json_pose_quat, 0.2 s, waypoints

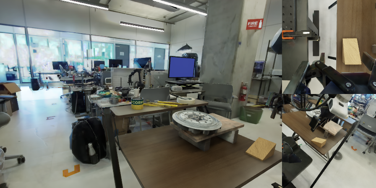R 458 -163 167, -3 34 -94, 100 8 -1, 81. Camera 243 530 358, 89 -40 -20, -40 -91 2
{"arm": {"position": [0.458, -0.163, 0.167], "rotation": [0.130, -0.668, -0.723, -0.116], "gripper": 0.081}}

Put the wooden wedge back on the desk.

{"done": true}
